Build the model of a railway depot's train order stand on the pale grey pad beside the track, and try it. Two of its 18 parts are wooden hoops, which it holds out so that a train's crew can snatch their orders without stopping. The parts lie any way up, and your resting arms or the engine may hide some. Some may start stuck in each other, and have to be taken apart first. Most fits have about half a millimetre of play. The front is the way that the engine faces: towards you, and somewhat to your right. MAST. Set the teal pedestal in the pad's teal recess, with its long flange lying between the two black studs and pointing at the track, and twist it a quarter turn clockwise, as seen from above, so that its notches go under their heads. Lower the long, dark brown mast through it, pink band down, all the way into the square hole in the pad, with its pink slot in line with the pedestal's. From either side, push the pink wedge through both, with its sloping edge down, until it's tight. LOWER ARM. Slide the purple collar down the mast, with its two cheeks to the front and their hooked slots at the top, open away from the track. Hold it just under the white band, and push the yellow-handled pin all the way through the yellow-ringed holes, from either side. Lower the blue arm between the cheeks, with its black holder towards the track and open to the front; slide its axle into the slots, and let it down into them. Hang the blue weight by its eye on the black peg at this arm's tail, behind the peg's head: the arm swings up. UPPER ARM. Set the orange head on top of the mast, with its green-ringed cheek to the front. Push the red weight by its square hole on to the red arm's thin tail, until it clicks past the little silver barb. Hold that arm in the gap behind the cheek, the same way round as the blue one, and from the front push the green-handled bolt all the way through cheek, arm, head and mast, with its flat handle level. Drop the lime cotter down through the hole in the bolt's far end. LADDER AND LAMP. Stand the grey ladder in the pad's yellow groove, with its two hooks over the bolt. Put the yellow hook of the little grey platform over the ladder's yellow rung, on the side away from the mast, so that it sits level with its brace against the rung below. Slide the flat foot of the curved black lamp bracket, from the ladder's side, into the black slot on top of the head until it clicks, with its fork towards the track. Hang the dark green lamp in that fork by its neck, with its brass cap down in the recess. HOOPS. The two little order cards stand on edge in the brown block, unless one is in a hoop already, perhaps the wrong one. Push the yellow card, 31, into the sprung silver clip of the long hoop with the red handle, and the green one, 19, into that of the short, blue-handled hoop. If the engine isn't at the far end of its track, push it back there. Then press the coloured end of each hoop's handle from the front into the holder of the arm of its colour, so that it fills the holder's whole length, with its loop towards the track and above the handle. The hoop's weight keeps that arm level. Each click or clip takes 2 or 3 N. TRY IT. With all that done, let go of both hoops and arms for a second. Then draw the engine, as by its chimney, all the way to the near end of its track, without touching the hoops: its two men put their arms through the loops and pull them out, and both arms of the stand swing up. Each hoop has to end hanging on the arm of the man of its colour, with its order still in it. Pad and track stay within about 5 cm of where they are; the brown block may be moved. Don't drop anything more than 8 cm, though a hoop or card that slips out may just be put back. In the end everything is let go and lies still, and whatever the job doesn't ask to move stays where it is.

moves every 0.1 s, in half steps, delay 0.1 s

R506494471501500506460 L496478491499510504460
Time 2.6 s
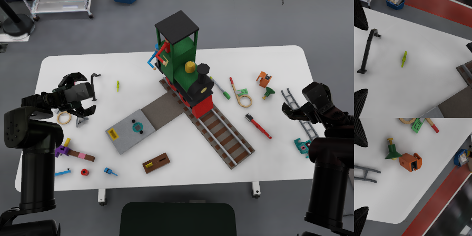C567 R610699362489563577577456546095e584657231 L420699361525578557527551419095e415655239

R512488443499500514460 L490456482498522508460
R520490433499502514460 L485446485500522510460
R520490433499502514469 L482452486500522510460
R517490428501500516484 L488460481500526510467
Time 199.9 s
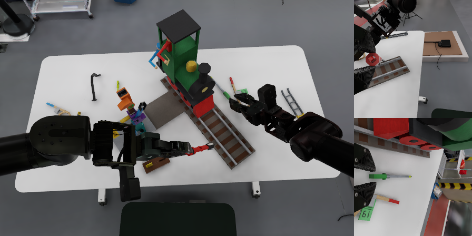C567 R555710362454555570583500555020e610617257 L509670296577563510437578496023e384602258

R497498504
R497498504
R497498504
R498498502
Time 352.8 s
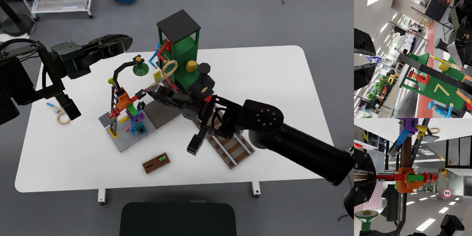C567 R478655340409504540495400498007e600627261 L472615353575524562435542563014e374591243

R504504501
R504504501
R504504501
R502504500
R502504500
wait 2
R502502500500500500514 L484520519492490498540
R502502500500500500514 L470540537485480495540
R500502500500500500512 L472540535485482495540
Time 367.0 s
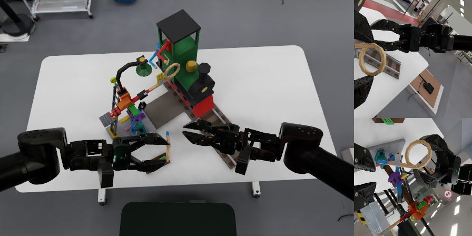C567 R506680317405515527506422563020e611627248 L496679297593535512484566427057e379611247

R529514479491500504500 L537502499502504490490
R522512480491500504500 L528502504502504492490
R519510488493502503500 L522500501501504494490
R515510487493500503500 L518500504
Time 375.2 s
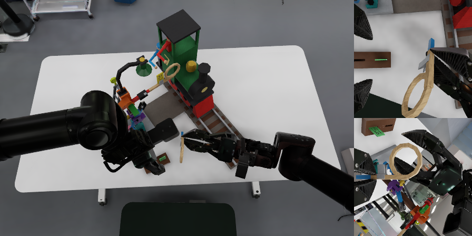C567 R503686312404510526512431572008e607632248 L484699298523596512545501411069e401607272

L502516500498496502500
L502516500498496502500
L502510498
L502506498
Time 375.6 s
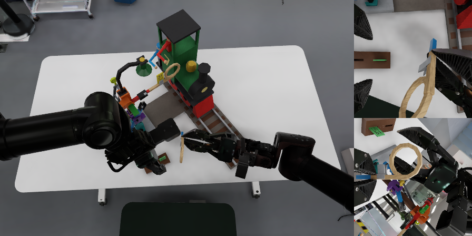C567 R503686312404510526512431572008e607632248 L484701298522597512546500411069e402608273

hold
hold
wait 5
L500500500500500500460
L500500500500500500460
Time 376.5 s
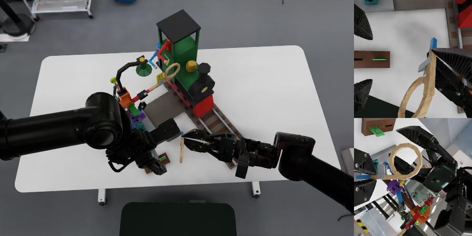C567 R503686312404510526512431572008e607632248 L484702298522597512547500412066e402608273

L500500500500500500460
L500500500500500500473
L500500500500500500485
L500500500500500500492
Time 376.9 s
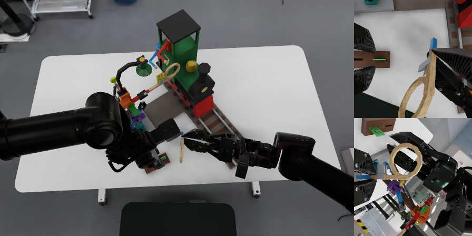C567 R503686312404510526512431572008e607632248 L484702298522597512547500412023e402608273

hold
hold
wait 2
L502510500
L504520501
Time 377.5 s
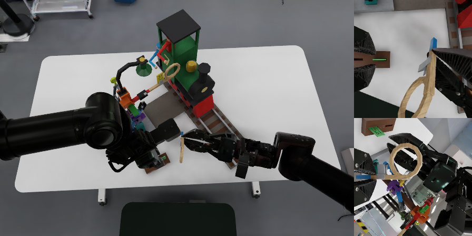C567 R503686312404510526512431572008e607632248 L484702298522597512547500412018e403608273

L504524501
L504520501
L502512500
L502510500
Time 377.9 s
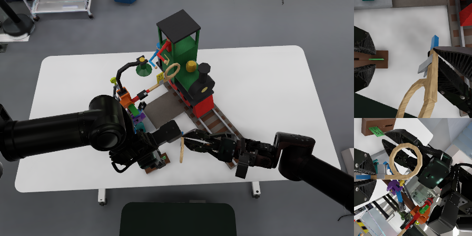C567 R503686312404510526512431572008e607632248 L485706298522597512547500412018e404610274

L504512503
L504516503
L502514502
L502508500
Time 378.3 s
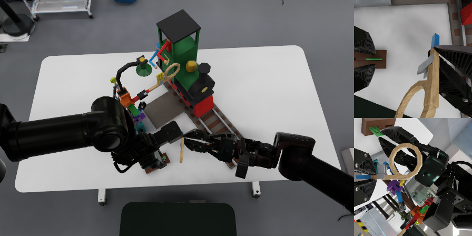C567 R503686312404510526512431572008e607632248 L486709299522597512547500412018e405611274

hold
hold
hold
hold
L498500502500500500482
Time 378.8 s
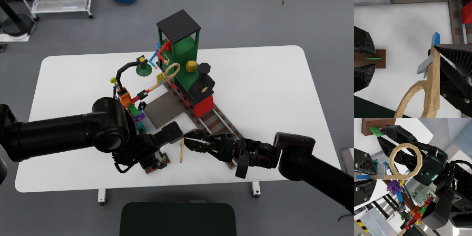C567 R503686312404510526512431572008e607632248 L486709299522597511547500412018e405612274

L498500502500500500482
L500500500500500500488
hold
hold
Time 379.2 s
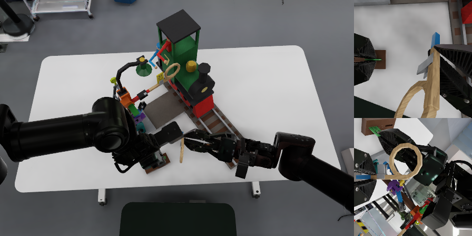C567 R504686312404510526512431572008e607632247 L486709299522597511547500412001e405612274

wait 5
R523484486495504505493
R544468472490508508493
R558464465488510510493
R540476476491506506493
R540476476491506506493
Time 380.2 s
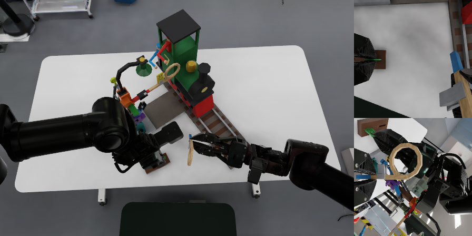C567 R511680308405507530519436575008e614628242 L486709299522597511547500412001e405612274

R545466470488510510493
R556464465486512509493
R538478473491506506493
R538474475485508511493
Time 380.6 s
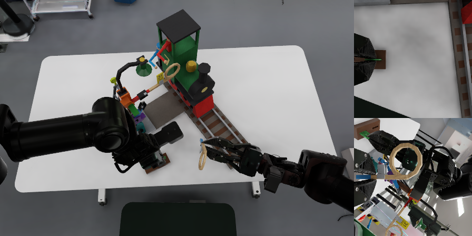C567 R520674303406504535527443578008e620622235 L486709299522597511547500412001e405612274

R544462472476514518493
R533478476482510510493
R520484482481508512493
R517476487476512519493
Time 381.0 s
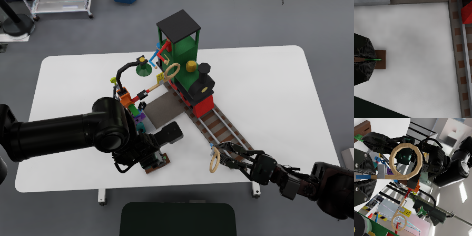C567 R527668299409500541537456582008e624616230 L486709299522597511547500412001e405612274

R513480484471514523493
R506486489469512522493
R497488493469510522493
R495488495469512522493
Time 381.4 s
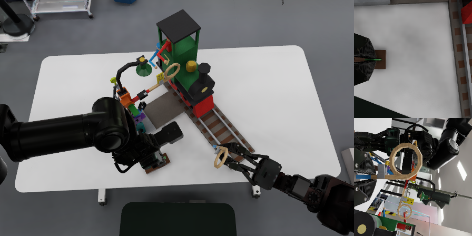C567 R529664298414495550550480584008e625615227 L486709299522597511547500412001e405612274

R488492498469512522493
R484496499469510522493
R481496502469510522493
R479496502468510524493
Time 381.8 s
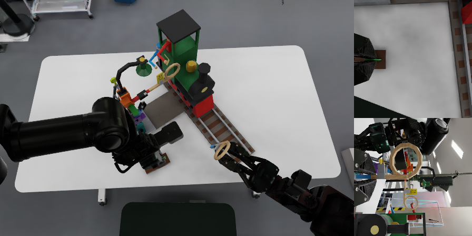C567 R527663299419494559559507581008e626615225 L486709299522597511547500412001e405611274

R477496501469510522493 L500488500
R477498503469510522493 L500476500
R476498505467512520493 L500468502
R474502505467512520493e498510489 L499468504
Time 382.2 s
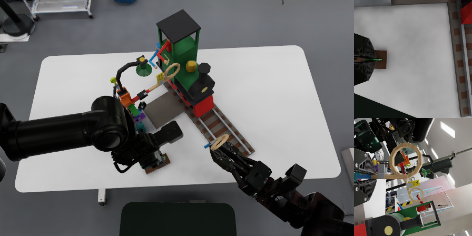C567 R524663301425497566562533571008e625616224 L486707298522597511547499412001e404610274

R473500505468510518493e498510491 L505450507501500494500
R474504509468510516493 L510432510503498486500
R480498506480506510493 L508448512502498488500
R480498506482504509493 L510450512503498484500
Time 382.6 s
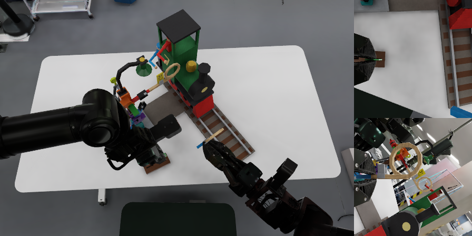C567 R519664302430504572562554557008e625617224 L487697299527596512547498412001e401606273

R482504510478506510493 L516438511502498478500
R478500510478506510493 L512432521505496476500
R476504509478506508493 L514432521505496476500
R473506511476506507493 L515430517505496475500
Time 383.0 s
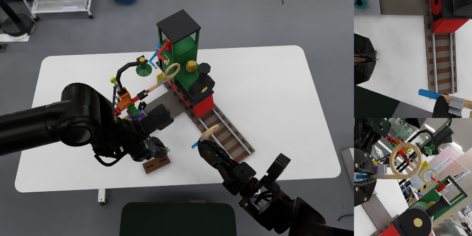C567 R516667304433513573561566544008e624618225 L490686301541590513548491413001e394602268

R473504511478504508493 L515434517505496476500
R473502511478504506493 L513434517504496478500
R473508513474506505493 L515428517505496476500
R473504513476504505493 L513434517505496476500e474500468
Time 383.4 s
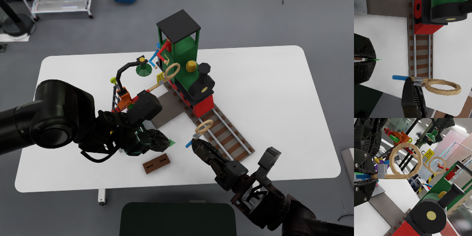C567 R512670305436524573560574529008e623620227 L493672304555582516548485414001e388600262

R475500511480504506493 L511444515504496480500e477504473
R480500510485504505493 L510452510504498482500
R478502506487502503493 L511458508503498484500
R484502507489502504493 L507468507502498488500
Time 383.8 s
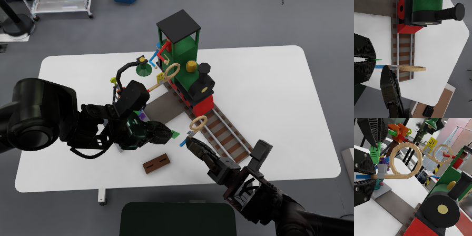C567 R508672307437533571559579516008e622622230 L496661307565573520548480414001e383600257

R486498507491502504493 L505474503502500490500
R489498506491502502493 L504478503502500492500
R491496502 L501488504
R496494501 L507496504501498496500
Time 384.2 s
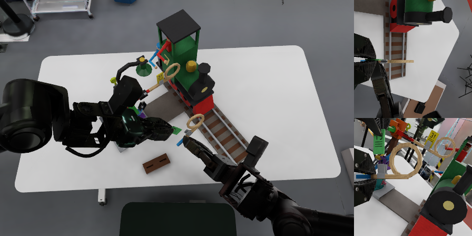C567 R506673308438536569558581509008e620623232 L497656308570569521547478415001e382599255

R498496502 L513498505
R498496502 L516502503501500496500
R498496502 L516502503499500494500
L512504502
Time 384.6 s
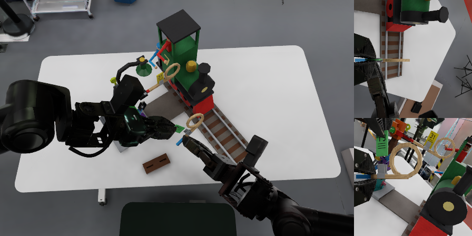C567 R506673308438536569558581509008e620623232 L499656308572566522547477415001e382600256

L506502501
L504500501
hold
hold
